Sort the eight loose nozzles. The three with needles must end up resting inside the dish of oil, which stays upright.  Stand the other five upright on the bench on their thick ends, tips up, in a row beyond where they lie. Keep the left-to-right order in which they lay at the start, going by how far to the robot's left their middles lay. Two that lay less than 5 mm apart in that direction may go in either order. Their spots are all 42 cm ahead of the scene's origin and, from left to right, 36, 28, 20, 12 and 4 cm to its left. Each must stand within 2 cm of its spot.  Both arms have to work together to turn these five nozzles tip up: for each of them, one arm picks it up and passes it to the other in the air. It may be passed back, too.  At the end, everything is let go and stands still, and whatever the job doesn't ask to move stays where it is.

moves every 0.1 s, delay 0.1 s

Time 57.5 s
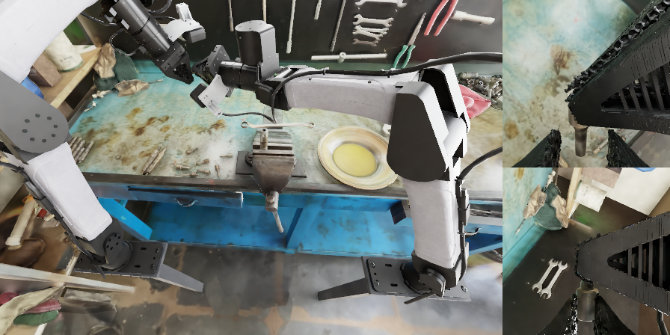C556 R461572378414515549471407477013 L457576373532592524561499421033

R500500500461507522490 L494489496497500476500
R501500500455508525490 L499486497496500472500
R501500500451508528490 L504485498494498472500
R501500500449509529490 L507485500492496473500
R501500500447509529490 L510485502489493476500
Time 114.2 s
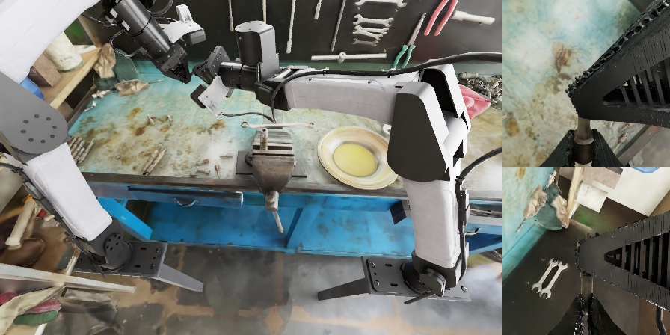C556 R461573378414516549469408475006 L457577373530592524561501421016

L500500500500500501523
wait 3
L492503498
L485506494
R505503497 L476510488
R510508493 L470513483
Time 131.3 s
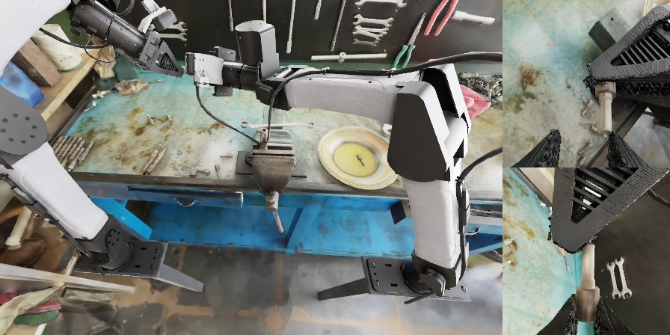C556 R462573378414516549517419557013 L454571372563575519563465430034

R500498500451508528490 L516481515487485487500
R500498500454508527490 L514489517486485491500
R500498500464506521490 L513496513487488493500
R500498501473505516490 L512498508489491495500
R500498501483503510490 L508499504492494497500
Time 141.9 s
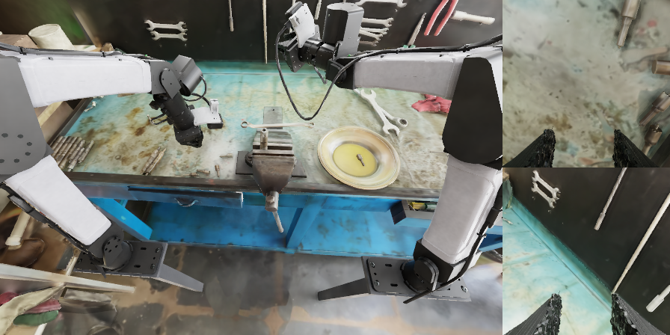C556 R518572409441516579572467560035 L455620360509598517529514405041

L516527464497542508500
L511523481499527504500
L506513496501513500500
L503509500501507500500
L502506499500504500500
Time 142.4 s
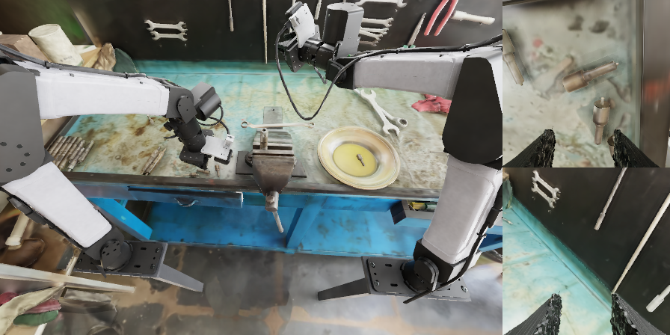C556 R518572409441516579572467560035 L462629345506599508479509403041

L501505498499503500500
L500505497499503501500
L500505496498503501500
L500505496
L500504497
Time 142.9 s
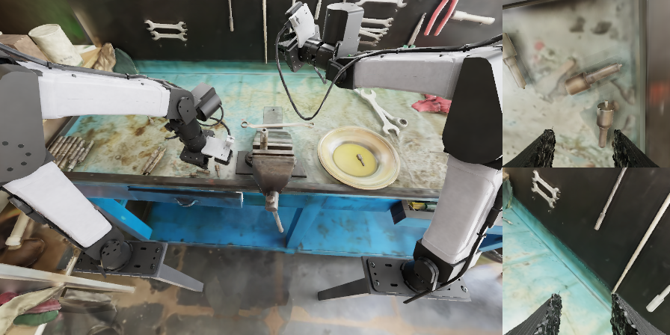C556 R518572409441516579572467560035 L462630346506599509477510403041

L500502498
hold
hold
hold
L500505498498499501489
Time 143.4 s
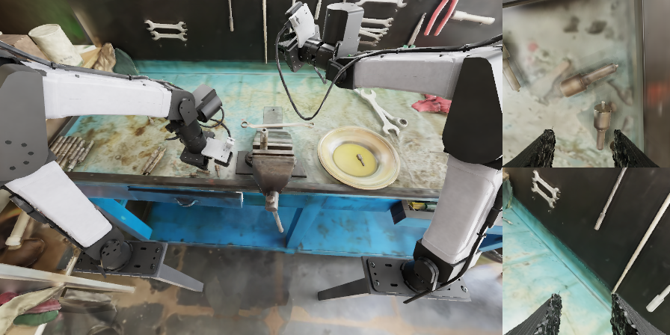C556 R518572409441516579572467560035 L462631345505600508475509404041

L500510496497499502489
L499516495495499504493
L498518495494498504500
L497517495494498504500
L497513497496497503500
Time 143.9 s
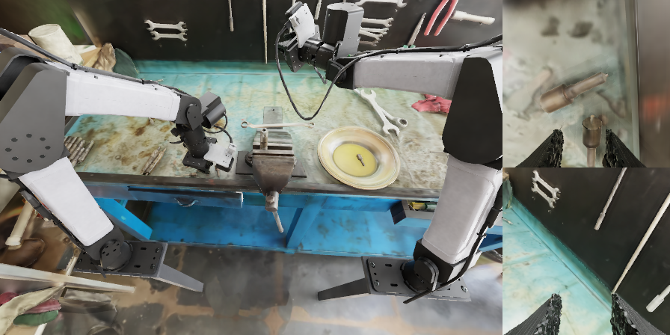C556 R518572409441516579572467560035 L461636343501600502474502403030

L498507498498497501500
L499504500499497501500
L499502500
L499502500
hold
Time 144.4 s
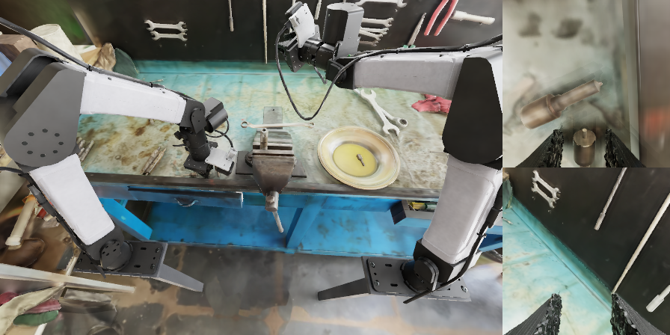C556 R518572409441516579572467560035 L461639342499600499474499403030

hold
hold
R500500499500500500492 L499500500500497500470
R500500500500500500492 L499500500500498500470
R500500500500500500495 L499500500500498500488
L499500500500499500488
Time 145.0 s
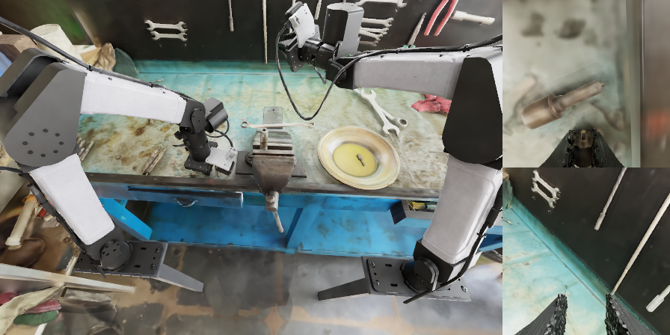C556 R518572409441516579572467560028 L461639342499600499476499403013

L499500500500499500488
hold
L500492502502500498490
L502485504505500496490
R494500496499499502500 L502465514505494494490
R488500493497499503500 L501445523506489492490
R471500484491497512500 L497424537505478488490
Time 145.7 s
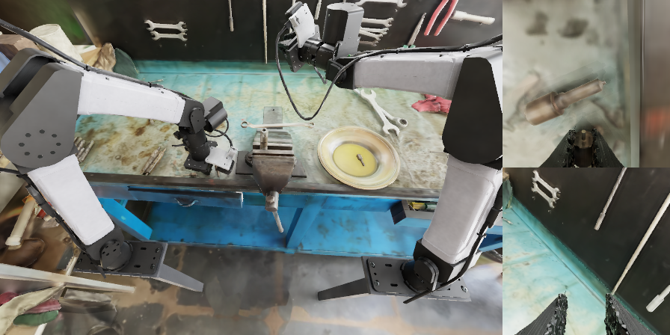C556 R518572409441516579572467560028 L461639342500600500477500403013

R456500475484496520500 L491411546503470485490
R437500465474493530500 L483410545500463483490
R430500461466493538500 L479414540496459482490
R433500463458494542500 L480419535493455480490
R436502465453494542500 L482424535491452479490
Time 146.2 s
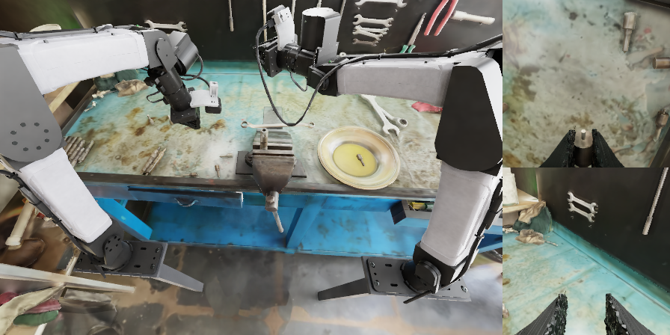C556 R501571399432515571571495570028 L456610365513598513516511402013

R437503465449493541500 L487434532489448477490
R435505463446492539500 L491439530489445475490
R435507462450492533500 L498445524489443474490
R438509462455493527500 L503447521491442473490
R453509470465495518500 L512457513492445474490
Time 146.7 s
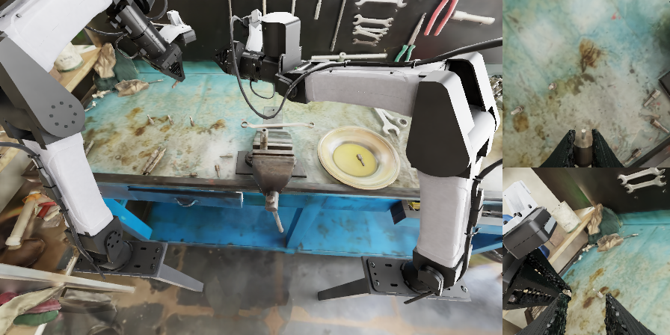C556 R472569385418513555548567557028 L449582386527593526579494439013

R468509479474497512500 L518466507492448475490
R485507490483499506500 L519476502494460480490
R494507495489500503500 L520479501498471484490
R498507498493500501500 L514479503503482490490
R499506499495500500500 L507480505506489493490
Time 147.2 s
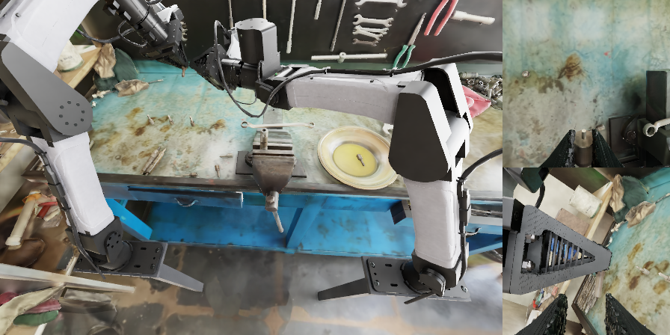C556 R462570378414513549536584540028 L453576387531590531595471489013

R499506499496500499500 L502479505507494496490
R499506499497500499500 L501478504508497497490
R499505499 L501476504509499497490
R499504500 L502476504509500498490
R500503500 L502477503509500498490
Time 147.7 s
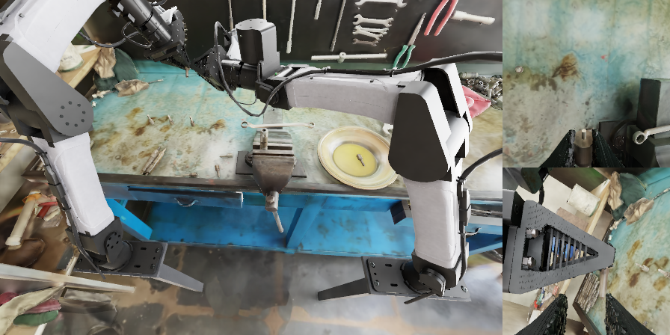C556 R462571378414515549536585538028 L454576388531590532595468497013

L501479502508500498490
L501484501506501499490
L501492501503501499490
L501500502
L501503502
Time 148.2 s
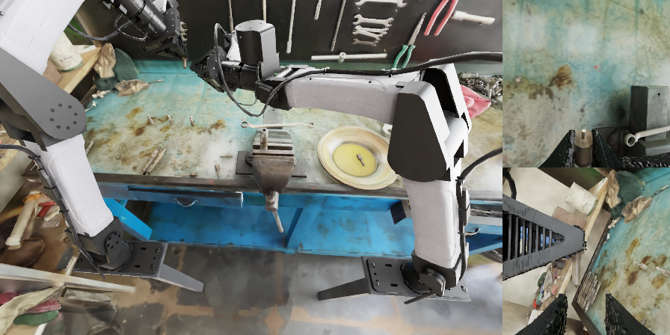C556 R462572378414516548536586537028 L454570388532586538594467495013

L501503502
L501503501
L501503501
L500504501
L500504501
L500504501
L500504501
L500504501
L500504501
L500504501
L500504501
L500503501
L500503501
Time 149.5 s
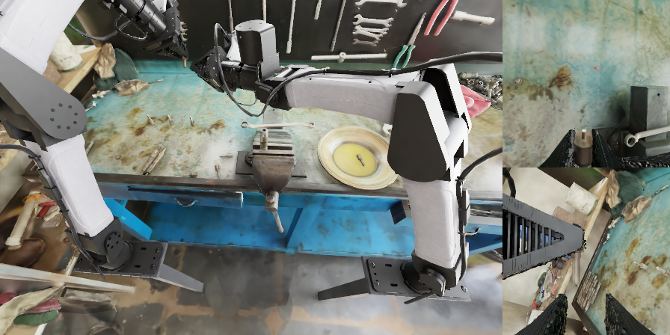C556 R462572378414516548536586537028 L454570388533586539594467494013

hold
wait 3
L506499497500501500490
L512499494500503500490
L519499492500505500490
L523499490500506500490
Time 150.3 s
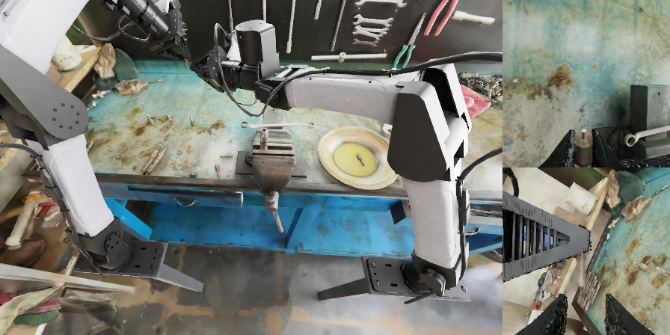C556 R462572378414516548536586537028 L455571388533587538594467494013

L519499491500505500490
L513501494500503500490
L506501497
L502501498
hold
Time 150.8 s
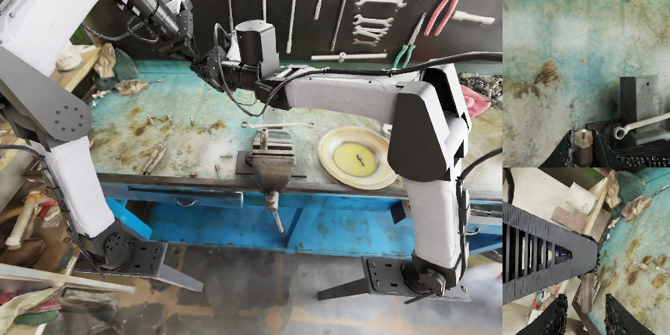C556 R462572378414516548536586537028 L462570386535586536594467488013

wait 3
L501501499
L501501498
L500501498
L500501498
hold
hold
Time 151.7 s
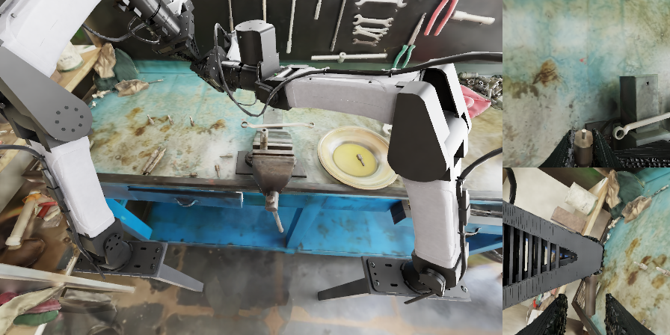C556 R462572378414516548536586537028 L463571386535587536594467487013

hold
hold
hold
L499498499
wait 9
R500500500500500500472
R500500500500500500472
R500500500500500500490
R499499499500499501495
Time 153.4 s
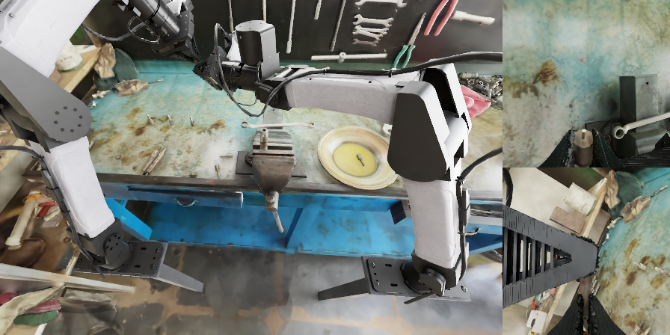C556 R462572378414516549537586537006 L463571385535586536594467487013

R499499499500499500495
R499499499500499500495
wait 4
L500501500499500500530
L500501500499500500530
L500501500499500500522
hold
hold
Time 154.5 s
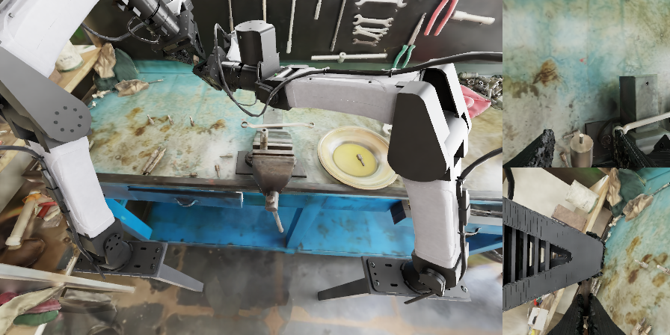C556 R461572378413516547536586537006 L463571385535586536594467487042

hold
R501499502 L499498508503499500500
L498494515506497499500
R508501503 L498490525511496499500
R516504503 L498486535516494498500
R530505505500502498495 L489493535514495498500
R544504508500503496495 L480503531511496499500
R566488511503510485495 L477523510503496501500
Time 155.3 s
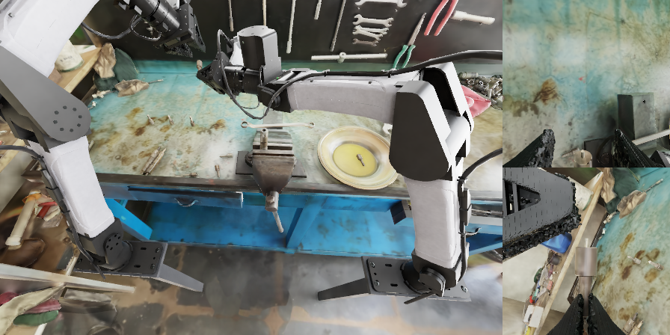C556 R463576378414518547537585536006 L463568391536583544593467487042

R581470510505514475495 L482533491500496502500
R594467502504516464495 L494535473496496504500
R603477496500517456495 L503532467495495504500
R608495491494515452495 L510532466494493505500
R613514486488514449495 L511538462492492505500
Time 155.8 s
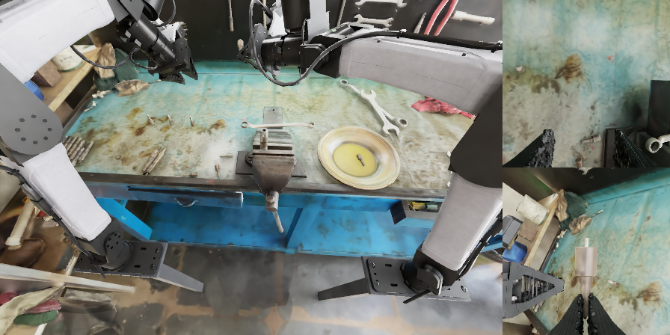C556 R494565384432539562567567532006 L455585382528589536596471498042

R616531476482510449495 L511541461491490506500
R615538467478507451495 L510541460490489506500
R612542457476503456495 L513540461491489506500
R608541450476500461495 L513540460491489506500
R600545443478498467495 L514542460491489506500
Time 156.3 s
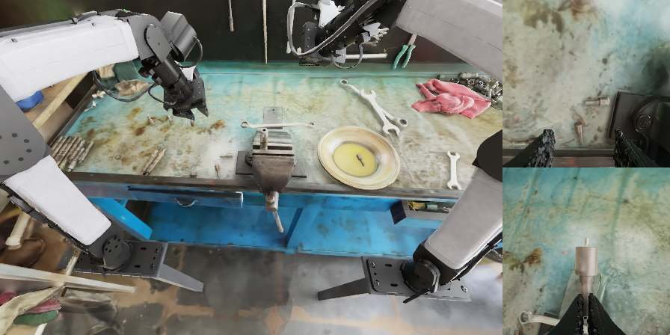C556 R533573381469575558595527515006 L461602364518596521597480509042

R594554439478497472495 L514543461492489506500
R582566438481497479495 L515545464492490505500
R571571442486497485495 L516548465492490505500
R558575447492497491495 L514547474494491504500
R546573457499498496495 L511549480495492504500
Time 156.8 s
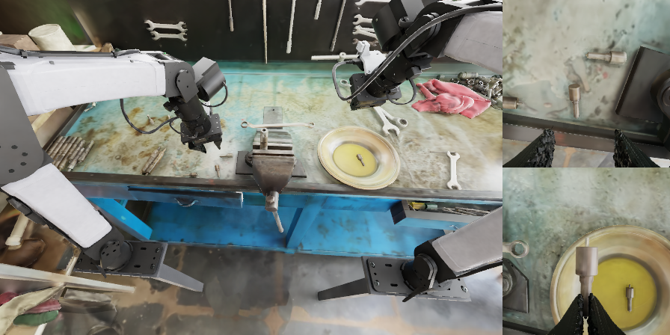C556 R566596360492592538599503513006 L469618347511599509597487520042

R532573470503498499495 L506543489497494504500
R522575478505498500495 L503535494498496504500
R511567489506498501495 L501524498500497503500
R506558496507498501495 L498518498500498503500
R502539504507499502495 L495516496499499504500
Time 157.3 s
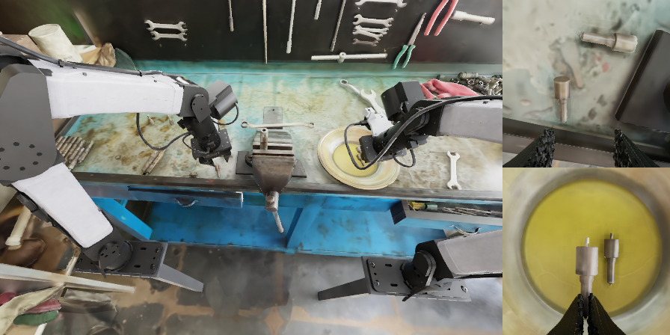C556 R579627346495594534599499515006 L472627344511599507596488525042

R501531505504500502495 L494516495498500505500
R501521501 L494515495498500505500
R501515496 L494515495498500505500
R502513491 L494514495498500505500
R503514487496501500495 L496509496499500503500
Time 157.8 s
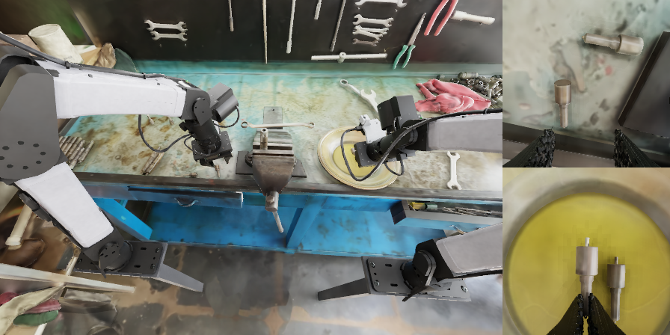C556 R578633350493590542599500516006 L472629344509599507596489526042

R503514486495501500495 L498504498
R502509490496501500495
R501504496
R500501498
R500501498
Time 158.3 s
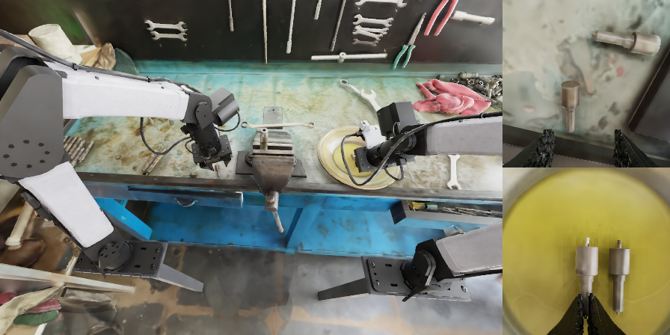C556 R579636347494592540599500516006 L471631343507600506596492526042

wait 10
R500500499499500500523 L499506499497500502481
R500500499499500500523 L497514497495500504481
R500492499499500500517 L496521496493500506490
R500484499 L496525495492500506500
R500460505 L497519496494500505500
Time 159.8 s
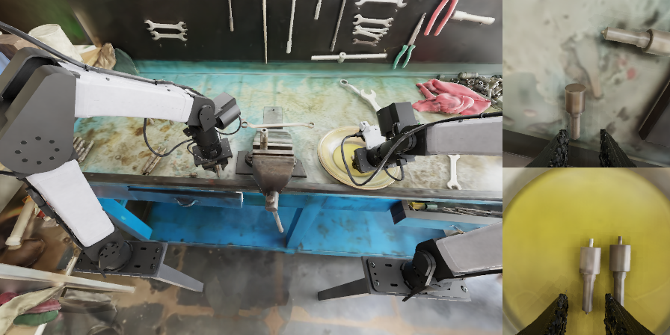C556 R579637346494592538599500516027 L470635342503600503596496526024

R500434513 L498512498497500503500
R500414523506500500500 L500506500
R501411522505500500500 L500504500
R502434510 L500504500
R503455501 L500504500
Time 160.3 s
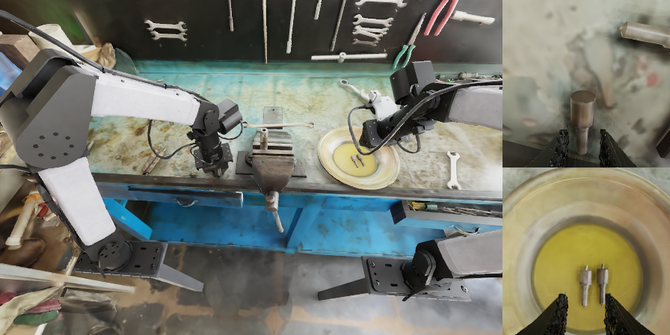C556 R579614354493591542599501515027 L469638341501600500597499526024

R503478493496499499500 L500504500
R502488493497499499500 L499504500
R502491497 L500503501
R501490501
R501489504503498499500
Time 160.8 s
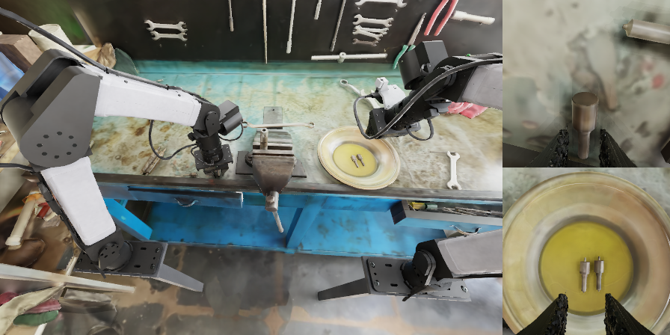C556 R579608352494593537599501514027 L469639341500600499597501526024

R500488505503498499500
R500489505503499500500
R500491504503499500500
R501495502
R500497500
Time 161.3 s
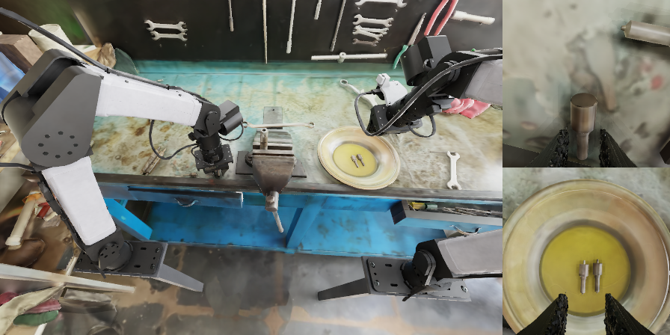C556 R579606353494592538599501515027 L469639341500600499597501526023

R500497500
R499497500
R499497500
R500497500
R500497500
R500498500
hold
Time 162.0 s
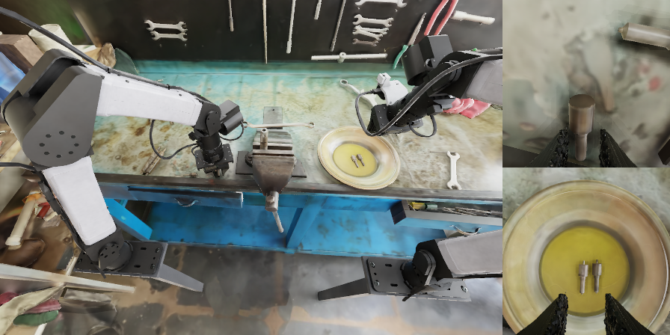C556 R579606353494592539599500516027 L470639341500600499597501526023

hold
hold
hold
R498493502 L499500500500500500477
R497485505 L499500500500500500477
R489466513 L499500499499500500492
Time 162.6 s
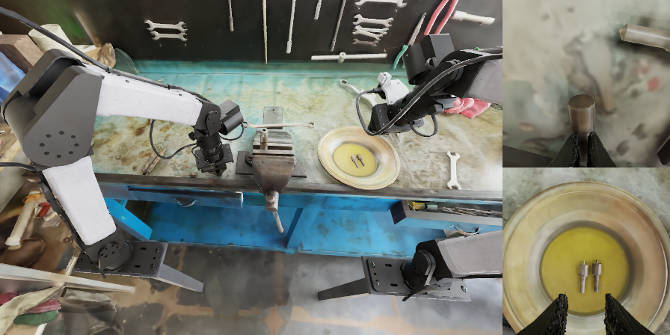C556 R579604353493592539599500515027 L470639341500600499597501526007

R481453520 L499500499499500500495
R465451527503486496500 L500500499499500500495
R450460528507471491500 L500500499499500500495
R442476525511459486500 L502493500501500498495
R440483526516452482500 L503487502503500496495
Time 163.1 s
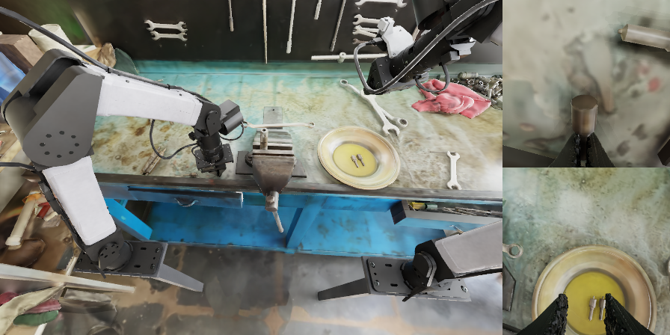C556 R568579364486585551595496532027 L470639341500600499597501526006

R437489529522448480500 L502469509505502495495
R432489536529446481500 L500451516507504494495
R426488539535445481500 L492434525509510494495
R422488540539446482500 L483427530510515495495
R417491537542447482500 L471431528509520498495
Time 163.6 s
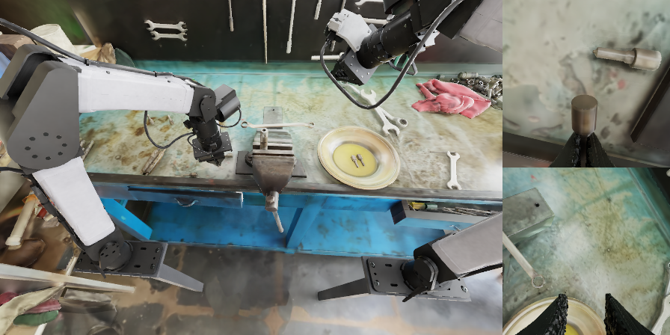C556 R545572371469574560554462575027 L470628347504600505597495523006

R414496534544448482500 L465437525507524500495
R410502529546451482500 L462440523507527501495
R406505526548452483500 L463440524508529501495
R400506520551455484500 L465439523510533500495
R396506516553457486500 L468437523511535499495
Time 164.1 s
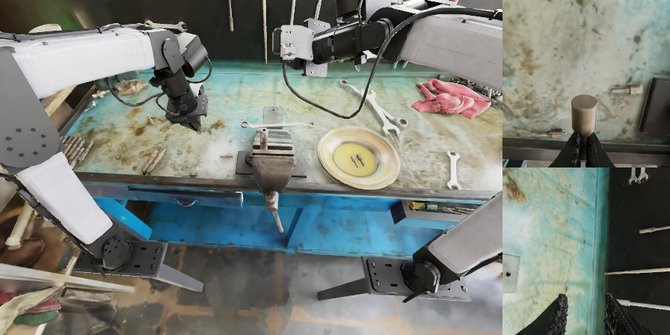C556 R515568380442550564495420559027 L456607362507599513600493500006

R394505508553462489500 L472436523512540498495
R393502503552466492500 L476436524513543497495
R401494498547473496500 L489442521514549498495
R408489494542478500500 L501452518514553499495
R431489493532485502500 L516473506510547499495
